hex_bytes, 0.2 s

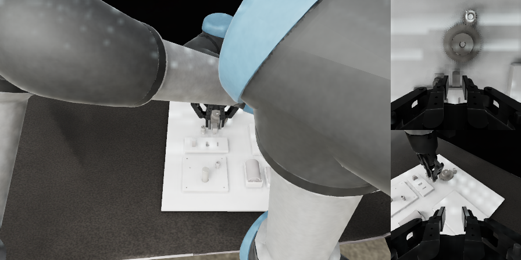R 267 541 585, -52 68 51, 70 0 71, 26. L 53 670 678, 0 100 -1, 100 0 0, 23. Camera 717, 0 72 70, 100 0 0

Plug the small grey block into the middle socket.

800800800800800800B0F8048057CF81080B7FF9B3
